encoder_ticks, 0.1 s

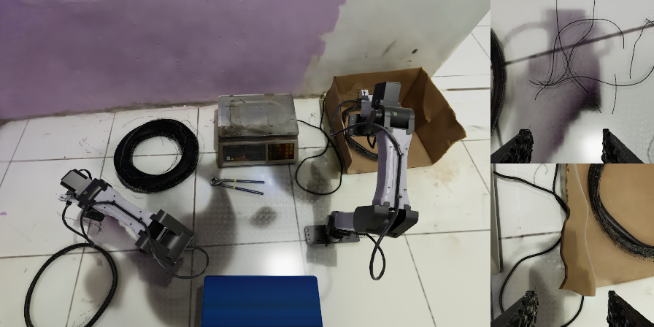R joints -12 75 91 -75 0 -5, 290 -368 293, 51 -10 -86, -13 -99 4, 46. L joints 58 56 46 -52 -11 -15, 96 526 142, 7 48 -87, 97 -25 -6, 46. Camera -193 32 992, 46 -2 -89, -5 -100 0
1909,2901,3083,1197,2044,1986,46,2704,2690,2571,1454,1919,1882,46

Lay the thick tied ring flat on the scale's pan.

1947,2923,3099,1199,2001,1957,46,2825,2675,2513,1533,1997,1982,47
